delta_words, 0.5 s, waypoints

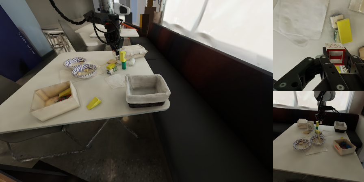R -118 195 527, -1 100 1, -75 -1 66, 30. Camera 329, 2 69 72, 100 -3 0

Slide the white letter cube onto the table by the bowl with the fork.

R left 114 down 68 near 140 tipaway 0 close 30
